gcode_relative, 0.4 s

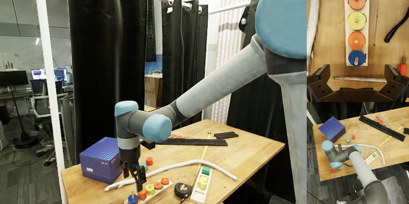R 485 185 103, -1 -1 -100, -100 8 1, 85. Camera 53 473 536, 71 -66 -25, -69 -73 -3

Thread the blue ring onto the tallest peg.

G91 G1 X-0.1 Y0.0 Z-0.1 A0.0 B0.0 C0.0 S85.0
